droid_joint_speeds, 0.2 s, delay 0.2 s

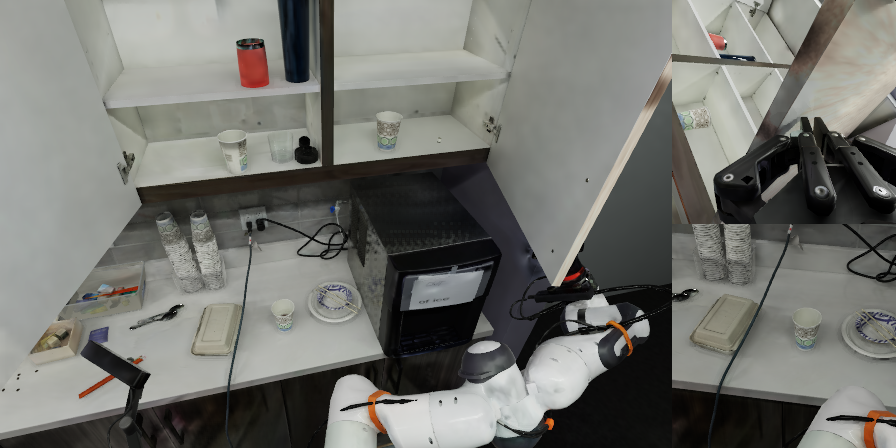R joints -108 63 53 -65 89 63 -4, 287 -585 631, 40 52 75, -57 -50 65, 10. Camera -355 110 1235, 78 -16 -60, -21 -98 0

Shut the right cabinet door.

[-0.02, -0.22, -0.05, -0.25, -0.03, -0.07, -0.10, 0.89]
